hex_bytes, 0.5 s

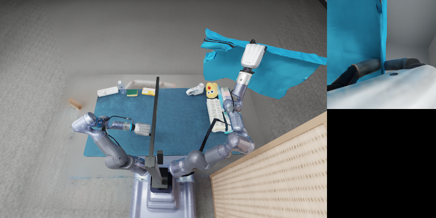R 440 561 659, 42 32 85, 7 -95 32, 0, tips 15 98 113, 1 103 143, -5 80 82, -21 78 76, -36 78 70. L -148 1096 412, 11 99 6, 99 -10 -12, 52, tips -9 84 134, 3 131 153, 12 75 84, 26 81 77, 40 82 66. Camera 1375, -2 87 49, 100 2 0

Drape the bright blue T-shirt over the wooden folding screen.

2F7B395A279B4E594DFFF80080080080080080080080080080080080080080080080080080080080080065B800800800800800800800800800800800800800800800
